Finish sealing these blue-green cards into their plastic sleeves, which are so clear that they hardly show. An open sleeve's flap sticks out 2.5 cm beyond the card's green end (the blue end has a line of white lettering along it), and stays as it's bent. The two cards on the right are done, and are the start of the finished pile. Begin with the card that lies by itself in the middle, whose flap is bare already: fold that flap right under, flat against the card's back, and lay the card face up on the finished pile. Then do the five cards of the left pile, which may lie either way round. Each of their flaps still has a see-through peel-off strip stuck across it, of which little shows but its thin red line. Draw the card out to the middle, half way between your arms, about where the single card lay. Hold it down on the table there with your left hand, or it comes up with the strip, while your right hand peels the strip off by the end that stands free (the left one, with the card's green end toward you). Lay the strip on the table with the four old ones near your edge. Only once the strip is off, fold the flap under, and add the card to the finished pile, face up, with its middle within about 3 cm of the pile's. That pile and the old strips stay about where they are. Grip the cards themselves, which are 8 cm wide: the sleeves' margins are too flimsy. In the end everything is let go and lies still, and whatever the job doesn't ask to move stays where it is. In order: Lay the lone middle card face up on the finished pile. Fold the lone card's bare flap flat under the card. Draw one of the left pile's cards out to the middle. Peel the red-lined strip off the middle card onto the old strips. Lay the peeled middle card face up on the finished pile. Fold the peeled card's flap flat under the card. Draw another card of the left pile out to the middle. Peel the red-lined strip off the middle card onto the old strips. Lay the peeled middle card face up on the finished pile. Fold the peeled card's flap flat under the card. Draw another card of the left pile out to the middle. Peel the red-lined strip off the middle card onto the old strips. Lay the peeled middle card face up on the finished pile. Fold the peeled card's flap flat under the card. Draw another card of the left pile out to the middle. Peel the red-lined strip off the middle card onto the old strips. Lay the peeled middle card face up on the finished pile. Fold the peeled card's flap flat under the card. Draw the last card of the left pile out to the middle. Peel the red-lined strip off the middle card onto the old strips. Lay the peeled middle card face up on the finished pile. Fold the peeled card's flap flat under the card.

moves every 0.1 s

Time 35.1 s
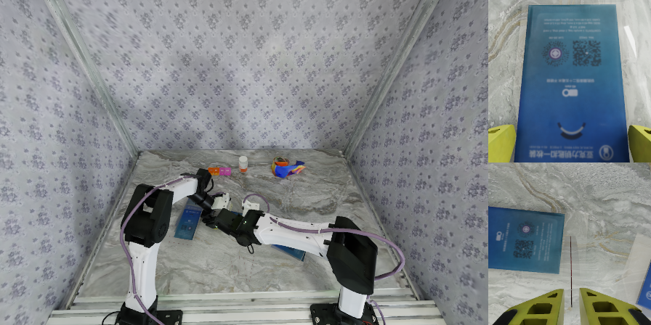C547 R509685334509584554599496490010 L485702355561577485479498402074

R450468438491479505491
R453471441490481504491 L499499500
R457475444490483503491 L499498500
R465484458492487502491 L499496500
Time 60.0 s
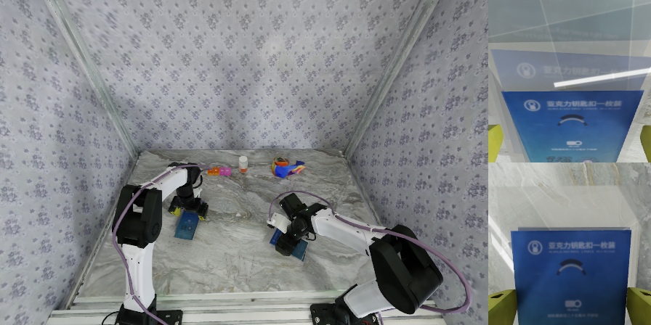C547 R544699330481598510552501585075 L448700354497599484599500485092

hold
hold
hold
hold
hold
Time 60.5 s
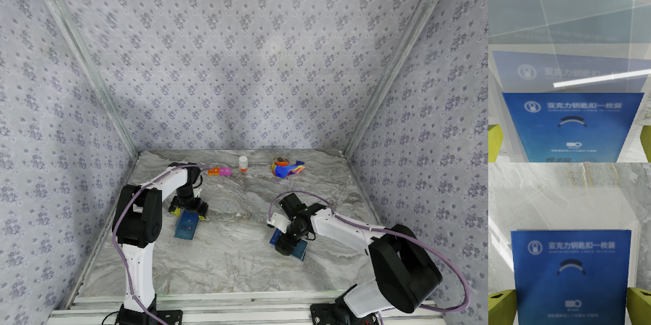C547 R544700330481598510552501585075 L448701354497599484599500486092

R500500499500500499517 L500500500500500500484
R500500500500500499517 L500500500500500500484
R500500500500500499512 L500500500500500500491
hold
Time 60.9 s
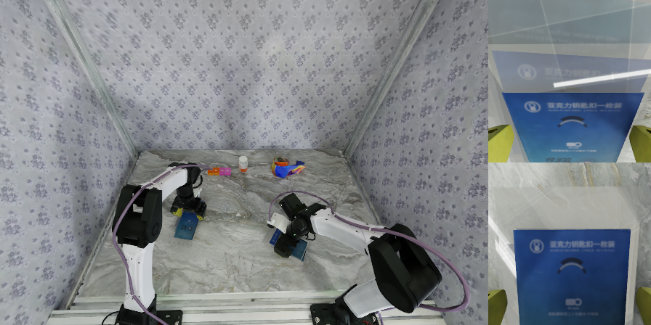C547 R544700330481598510552501585091 L448701354497599484599500486077

hold
hold
L500500500500500500488
L500500500500500500488
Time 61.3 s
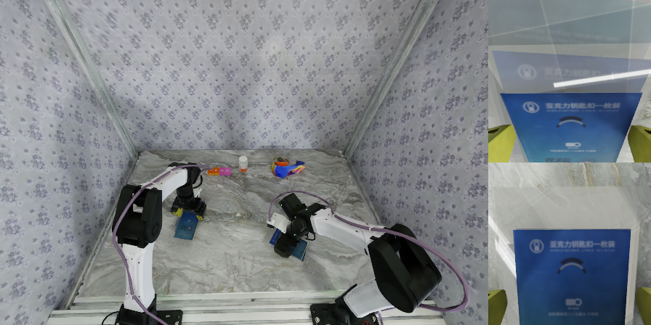C547 R544700330481598510552501585091 L448701354497599484599500486075

L500500500500500500490
L500500500500500500491
L500500500500500500491
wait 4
L500496500
L500492500
L500480500
L500468500
R500497501 L502460500500497500490
